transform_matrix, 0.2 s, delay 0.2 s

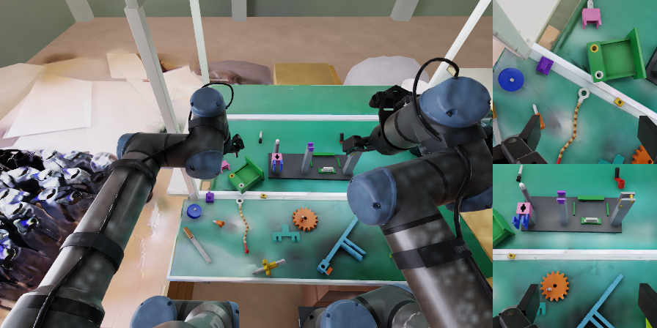R 372 -299 435, 50 -1 -87, 1 -100 2, 88. L 446 96 300, 27 -1 -96, 49 -86 15, 88. Camera -85 -1 914, 65 2 -76, 3 -100 -1
right matrix: 0.866 0.009 0.501 0.372 0.015 -1.000 -0.009 -0.299 0.500 0.016 -0.866 0.435; gripper: 0.088
left matrix: 0.830 0.485 0.275 0.446 0.507 -0.862 -0.012 0.096 0.231 0.149 -0.961 0.300; gripper: 0.088

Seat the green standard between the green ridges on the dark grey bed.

left matrix: 0.797 0.546 0.257 0.450 0.566 -0.824 -0.005 0.073 0.210 0.149 -0.966 0.281
